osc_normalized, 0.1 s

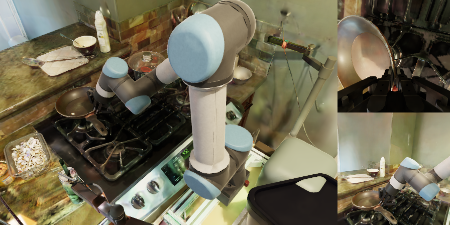R -190 525 345, -13 48 -87, 22 -84 -50, 6. Camera -534 -210 1052, 52 50 -69, 69 -72 0

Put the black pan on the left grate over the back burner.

[0.000, 0.000, 0.000, 0.000, 0.000, 0.000, 0.99]
